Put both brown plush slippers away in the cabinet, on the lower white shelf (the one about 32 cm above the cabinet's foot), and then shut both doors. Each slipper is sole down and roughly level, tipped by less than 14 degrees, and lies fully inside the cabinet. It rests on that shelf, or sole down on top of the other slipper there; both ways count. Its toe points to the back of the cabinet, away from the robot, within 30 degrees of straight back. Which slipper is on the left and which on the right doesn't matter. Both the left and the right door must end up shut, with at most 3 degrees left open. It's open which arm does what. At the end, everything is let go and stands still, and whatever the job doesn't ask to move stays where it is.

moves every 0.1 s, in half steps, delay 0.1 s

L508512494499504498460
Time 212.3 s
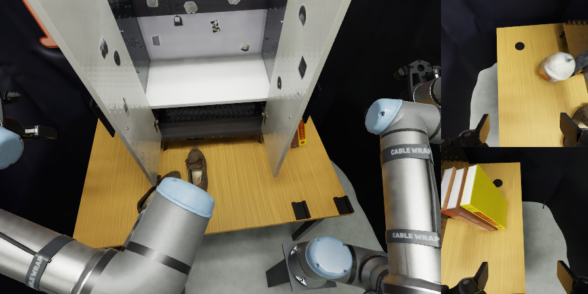C557 R619641376494589546599501512087 L358637354496587549600501506087

L518526490497506499460
L538554477497514497460
L557578466494520496490
L578608455493528494468
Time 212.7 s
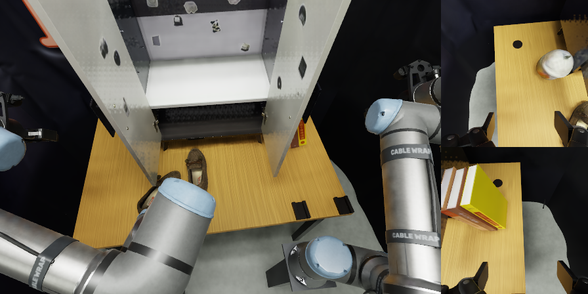C557 R619641376494589546599501512087 L359640353498588548600500503069

L594630446492534492482
L606646438493540490500
L613656435493542488500
L618660435494542487500
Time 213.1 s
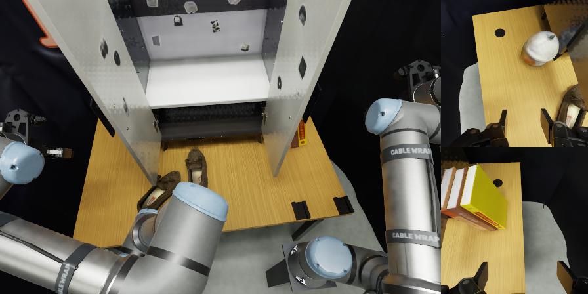C557 R619641376494589546599501512087 L371657345508589544599497488044

L620662434496542486500
L622662433497542488500
L622662433499542487500
L615652439499538487500
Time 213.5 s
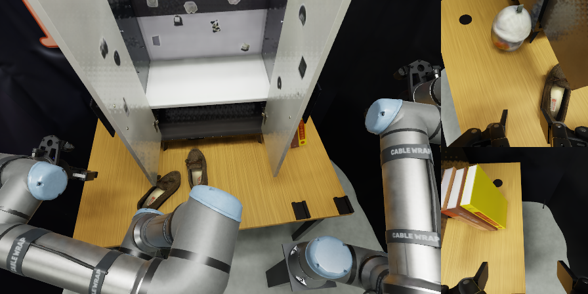C557 R619641376494589546599501512087 L386676338521589540595491471044

L607642444501536488500
L587616455502528490500
L572594464503524492500
L549562476502516495500
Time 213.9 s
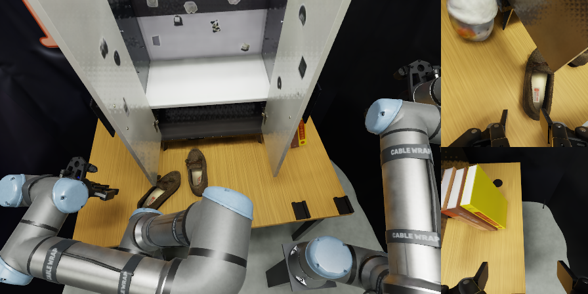C557 R619641376494589546599501512087 L398692331530588537590487458044

L530538484500510496500
L516520493
L507510497
L504504498
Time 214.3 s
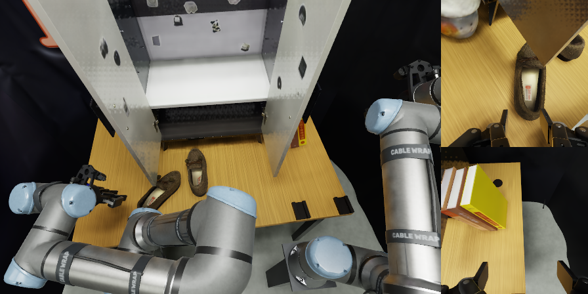C557 R619641376494589546599501512087 L401697329533587536588486454044

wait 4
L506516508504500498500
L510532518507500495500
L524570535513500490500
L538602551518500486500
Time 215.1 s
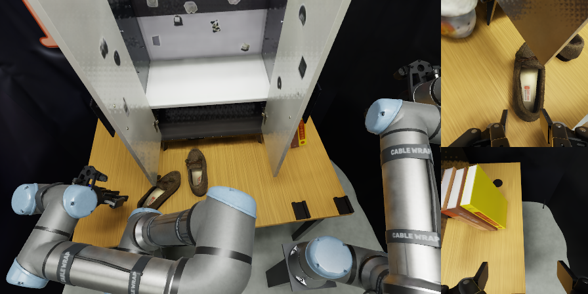C557 R619641376494589546599501512087 L402699330535586537587485454044

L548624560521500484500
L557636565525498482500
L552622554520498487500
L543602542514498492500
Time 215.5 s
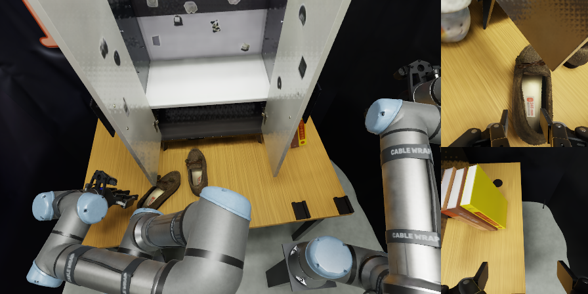C557 R619641376494589546599501512087 L407712337540581543586483452044

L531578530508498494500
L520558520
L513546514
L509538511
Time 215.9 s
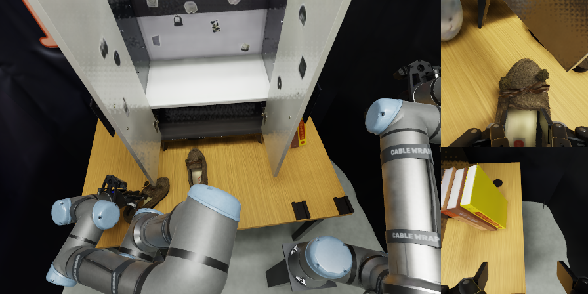C557 R619641376494589546599501512087 L411723341542578547586483452044

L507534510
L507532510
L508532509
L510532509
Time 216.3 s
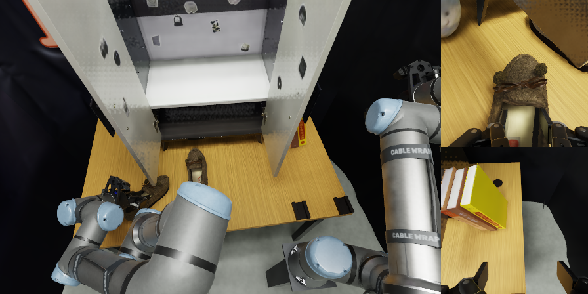C557 R619641376494589546599501512087 L412727342542577548586483452044

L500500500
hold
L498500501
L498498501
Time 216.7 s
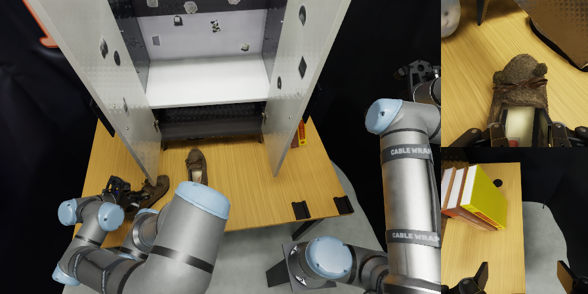C557 R619641376494589546599501512087 L412727343542577548586483452044

L499496498
L499494498
L499492498
L499492498
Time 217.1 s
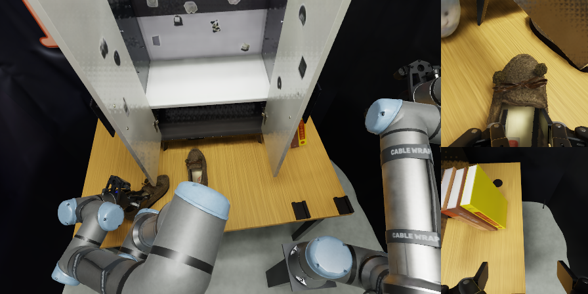C557 R619641376494589546599501512087 L412727342542577548586482452044

L497492499
L496494500
L496496500
L496496500
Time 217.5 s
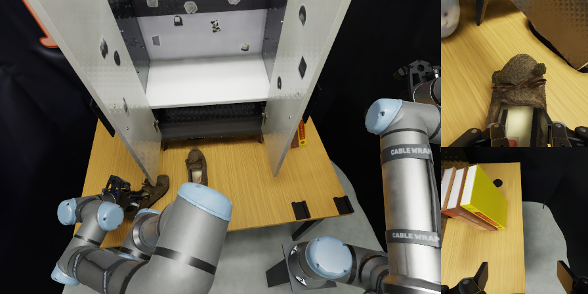C557 R619641376494589546599501512087 L413726342542577547586482452044

L496498500
L493488499
L491478495
L489460490
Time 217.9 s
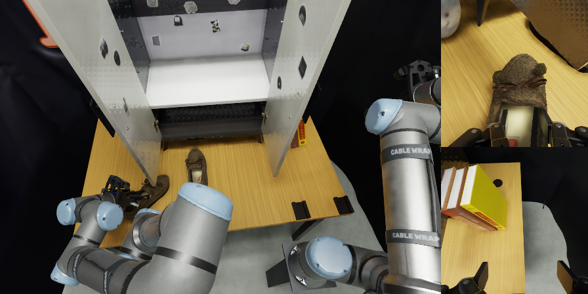C557 R619641376494589546599501512087 L412726342542577548586483452044

L487444486
L475414474497500503500
L465388461492500508500
L452372445484500514500
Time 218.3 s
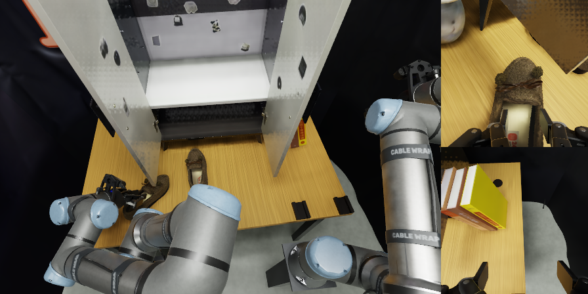C557 R619641376494589546599501512087 L409718340541578547586483452044

L444362433478500519500
L450380435478500519500
L456398441478500519500
L471430458484500514500
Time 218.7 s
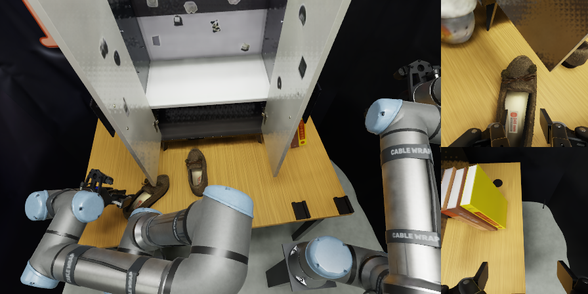C557 R619641376494589546599501512087 L403702332535584540587485454044

L482456473491500508500
L492476486495500504500
L495488493
L498496496
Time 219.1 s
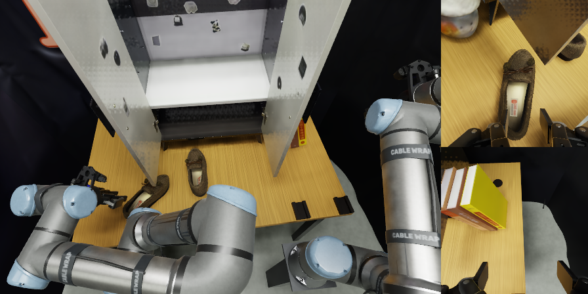C557 R619641376494589546599501512087 L401697329532587537588487454044

hold
hold
hold
hold
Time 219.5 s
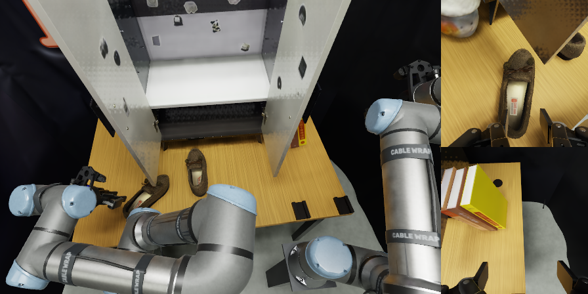C557 R619641376494589546599501512087 L401697329532587537588487454044

L497516508500502504500
L496534515500504509500
L494570531501506517500
L493600543502508525500
L493620553505508531500
L494630557507508536500
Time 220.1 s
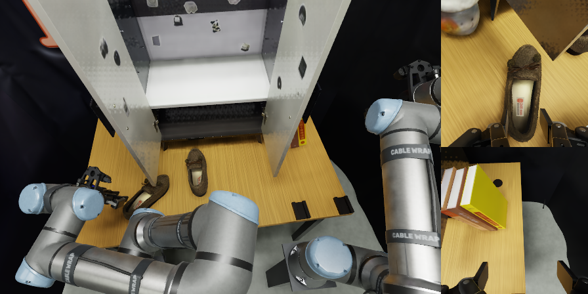C557 R619641376494589546599501512087 L399706333526590536587494452044

L500618550507506530500
L504606540506504524500
L508582527504504514500
L508566518501502506500
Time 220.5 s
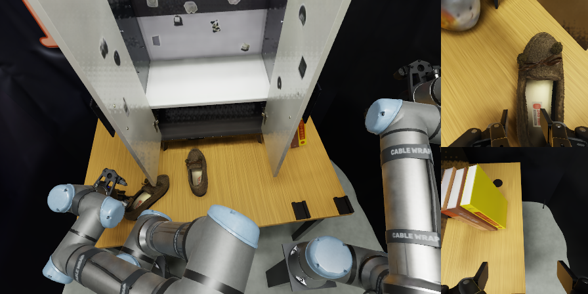C557 R619641376494589546599501512087 L399719338516591538586506450044

L507552512
L507546510
L506540508
L505538507
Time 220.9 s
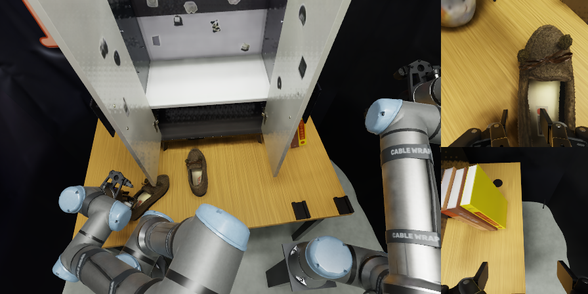C557 R619641376494589546599501512087 L399726340515591538586507449044

L505536507
L505534507
L504524505
L503516503
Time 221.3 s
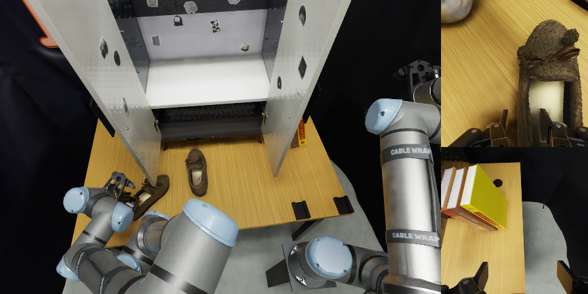C557 R619641376494589546599501512087 L400729341515591538586507449044

L503510501
L503506501
L503504501
hold
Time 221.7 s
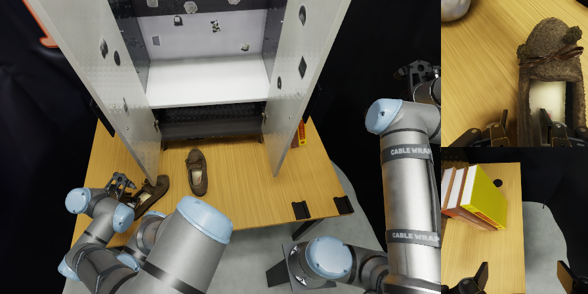C557 R619641376494589546599501512087 L400731341515591538586507449044

hold
hold
hold
hold
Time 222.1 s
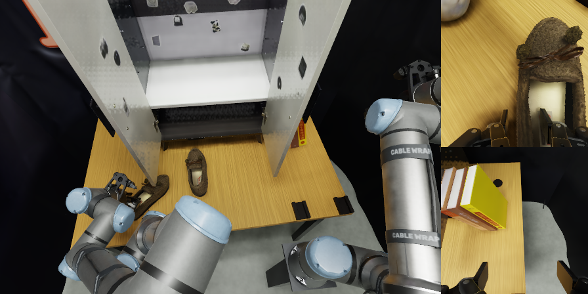C557 R619641376494589546599501512087 L400731341515591538586507449044

L499498498500500500460
L499498498500500500460
L499498498500500500460
hold
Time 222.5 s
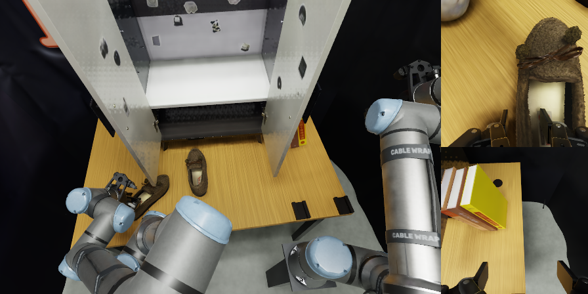C557 R619641376494589546599501512087 L400731341515591537586506449033

L498498501501500502467
L498498501501500502481
L498498501500500500486
L498500501500500500488
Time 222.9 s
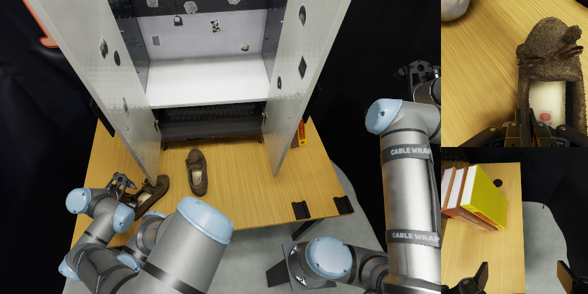C557 R619641376494589546599501512087 L400731341515591538586507449012

L501488502500500500488
L501478502502500499488
L497462499500498500490
L494448496497494499490
L477438486489476500490
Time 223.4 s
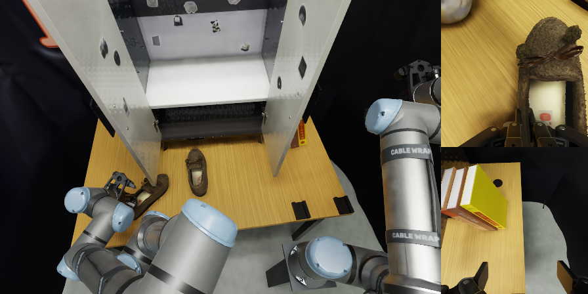C557 R619641376494589546599501512087 L400728341515591538586507449011

L461430476479456503490
L456420469478428505490
L456412465477404508490
L468402462484386509490
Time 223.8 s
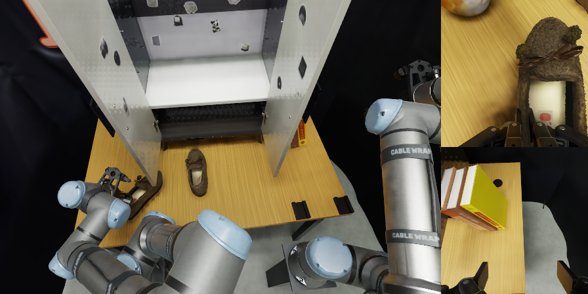C557 R619641376494589546599501512087 L395719338506594533595505468011

L483396462491374510490
L504394455500368511490
L522392451507366512490
L541392440514368511490
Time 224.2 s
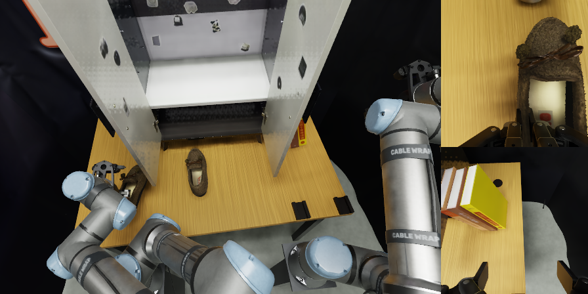C557 R619641376494589546599501512087 L393708334489596527599508512011

L558392433516372511490
L575392421517380510490
L590392412517386510490
L609392400517398508490
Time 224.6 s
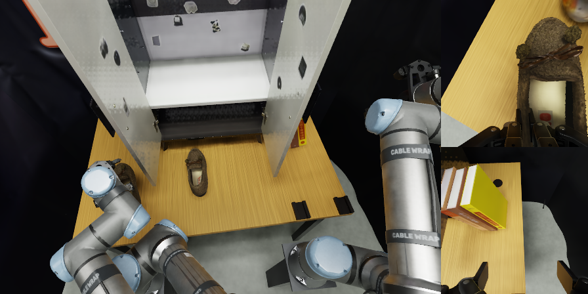C557 R619641376494589546599501512087 L399697327472594521580510559011

L625390391514410507490
L642390385511428504490
L657388381508442503490
L666388386504460500490
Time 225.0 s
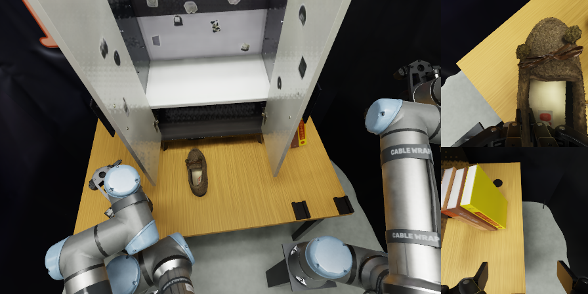C557 R619641376494589546599501512087 L414684315464592514551508586011

L671390392501476497490
L674392408498490496490
L672396424495500493490
L667402457493510494490
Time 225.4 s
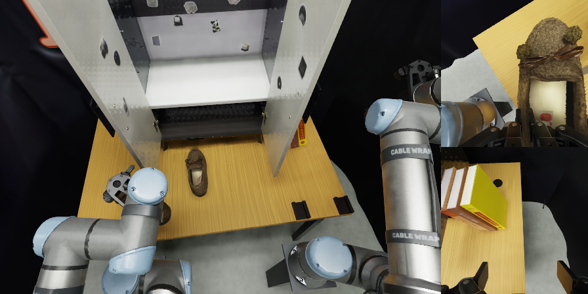C557 R619641376494589546599501512087 L435671304464593511543506590011

L664408485493516494490
L656414523495522498490
L648418553498528501490
L637422588502532504490
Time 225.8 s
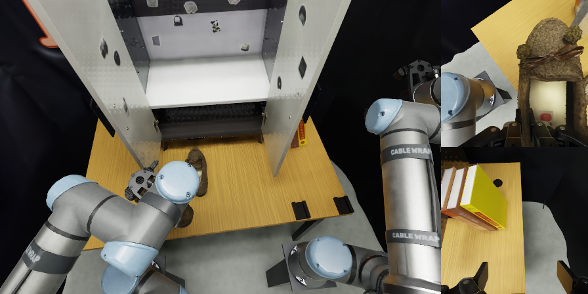C557 R619641376494589546599501512087 L452661302467594511548507587011

L629424616504534505490
L621428646505534507490
L614430666506534508490
L606436683505534507490
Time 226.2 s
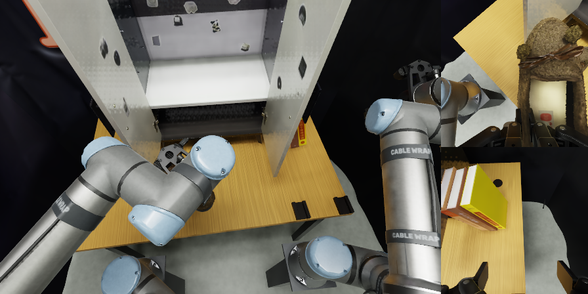C557 R619641376494589546599501512087 L469650317467593517561508579011

L599440695505534507490
L591446702504534505490
L585452707504534505490
L575458701503534503490
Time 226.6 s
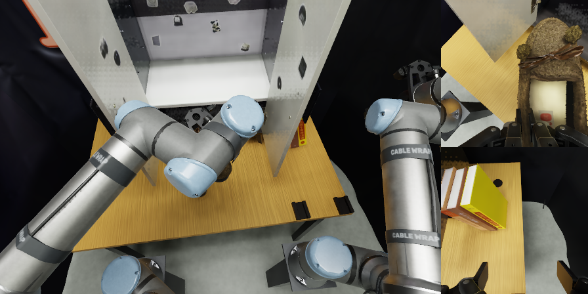C557 R619641376494589546599501512087 L481643341467592523571508570011

L567466693503532503490
L552474663503528501490
L541482633503522501490
L526488589500516500490
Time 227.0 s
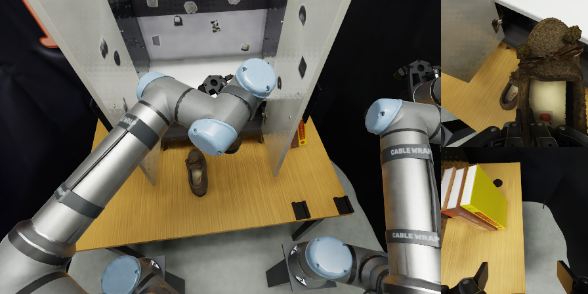C557 R619641376494589546599501512087 L488639362470591529580507560011

L515494554500510500490
L508498529
L505500515
L503500507
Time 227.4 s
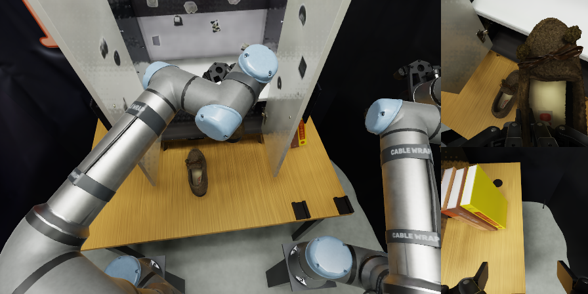C557 R619641376494589546599501512087 L490638369471591530582507557011

L502500504
hold
hold
hold
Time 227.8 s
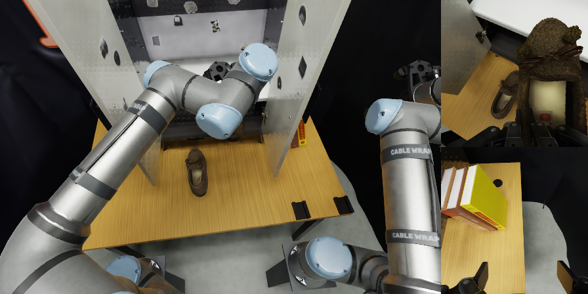C557 R619641376494589546599501512087 L490638370471591530582507556011

hold
L505500515500502500490
L507498532500506500490
L517494569500512500490
L524492603500518500490
L531492641500526500490
L535492670500534500490
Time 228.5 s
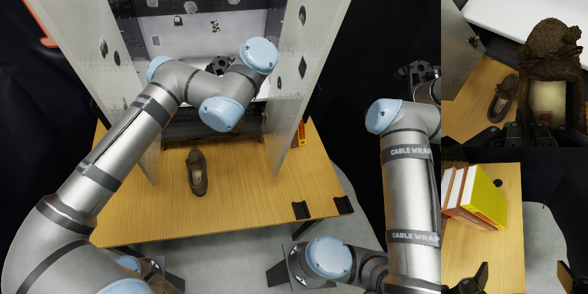C557 R619641376494589546599501512087 L493637378473591532585507552011

L538500691502538499490
L539506703502540499490
L535516710500540500490
L532526711500538500490
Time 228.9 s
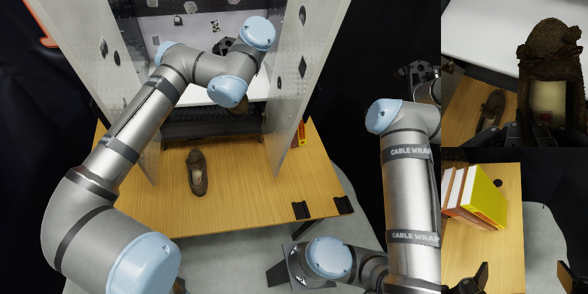C557 R619641376494589546599501512087 L497637401479591536592507538011

L522536700500532500490
L517542687500526500490
L507540654500518500490
L501536626500512500490
